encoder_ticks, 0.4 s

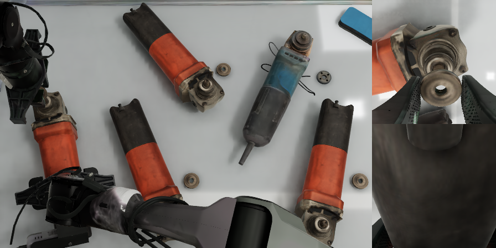R joints 74 144 -121 -21 51 -108, 212 233 47, 33 28 -90, -24 95 21, 65. L joints -6 104 -79 1 68 -95, 358 270 141, 1 0 -100, 100 -4 1, 30. Camera 3 2 886, 37 1 -93, -1 -100 -1
2895,3689,668,1814,2629,814,65,1975,3234,1152,2064,2818,962,30

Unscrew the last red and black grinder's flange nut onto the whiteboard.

2895,3683,669,1815,2633,814,30,1975,3232,1149,2064,2822,962,0
